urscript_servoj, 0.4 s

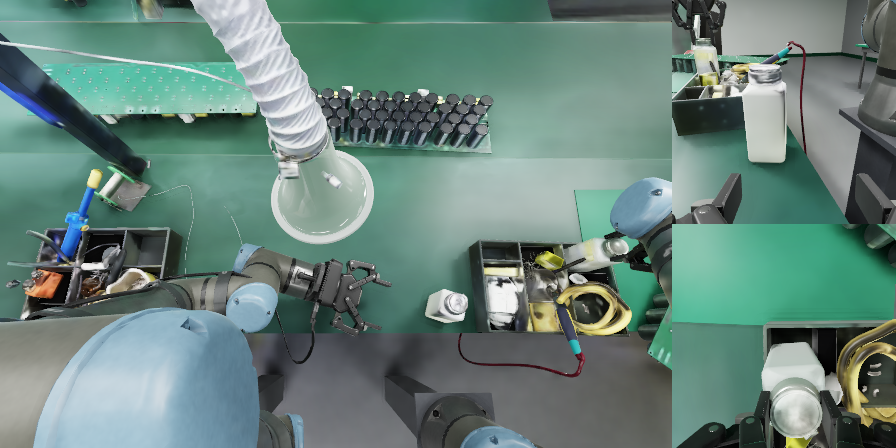R joints -115 -92 -117 -61 92 66, 360 -562 150, -1 0 -100, -100 3 1, 42. L joints -86 -109 -145 -66 25 142, 252 -110 62, -27 -93 -24, -96 28 0, 88. Camera 189 -1 790, 32 0 -95, 0 -100 0
servoj([-2.0130, -1.6049, -2.0342, -1.0716, 1.5997, 1.1561]) # right
rq_move(133) # right
servoj([-1.4984, -1.8957, -2.5264, -1.1591, 0.4280, 2.4817]) # left
rq_move(0) # left

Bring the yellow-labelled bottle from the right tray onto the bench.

servoj([-2.0155, -1.5170, -1.8494, -1.3416, 1.5996, 1.1641]) # right
rq_move(251) # right
rq_move(1) # left
